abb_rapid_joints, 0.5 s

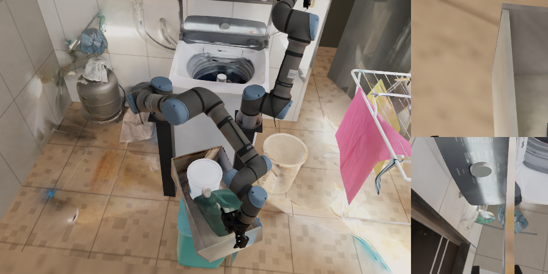R joints -111 -114 -58 -112 154 58, 626 -371 1303, 21 88 -42, -96 11 -24, 29. L joints -224 -151 -53 -70 74 -251, -715 -185 782, -15 25 -96, 89 46 -2, 87. Camera -1357 -90 2103, 69 4 -73, 10 -99 4
T_ROB_R: MoveAbsJ [-110.7,-114.3,-58.3,-112.5,153.9,57.6], vmax, fine, tool0;
T_ROB_R: g_MoveTo 28.7;
T_ROB_L: MoveAbsJ [-224.1,-151.2,-53.2,-69.8,73.6,-251.1], vmax, fine, tool0;
T_ROB_L: g_MoveTo 87.4;

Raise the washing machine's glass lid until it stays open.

T_ROB_R: MoveAbsJ [-109.1,-119.2,-51.0,-111.5,151.6,66.3], vmax, fine, tool0;
T_ROB_R: g_MoveTo 28.4;
T_ROB_L: g_MoveTo 87.2;
